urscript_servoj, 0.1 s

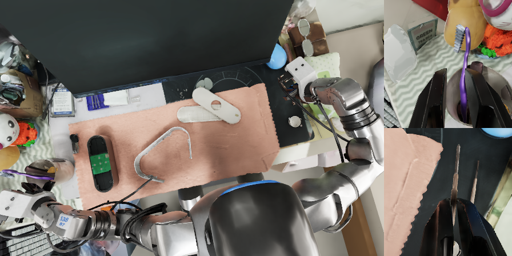R joints -35 -71 12 -5 64 79 12, 263 -258 80, 28 13 -95, 38 -93 -1, 6. L joints -10 45 70 -17 -10 78 -7, 153 515 167, 49 75 -45, 80 -59 -10, 17. Camera 162 64 743, 8 -2 -100, -22 -98 0
servoj([-0.6027, -1.2315, 0.2160, -0.0947, 1.1197, 1.3862, 0.2138]) # right
rq_move(237) # right
servoj([-0.1664, 0.7771, 1.2238, -0.2929, -0.1786, 1.3641, -0.1209]) # left
rq_move(203) # left

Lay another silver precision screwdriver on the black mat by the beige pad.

servoj([-0.5863, -1.2048, 0.2387, -0.0735, 1.0873, 1.3477, 0.2137]) # right
rq_move(255) # right
rq_move(201) # left
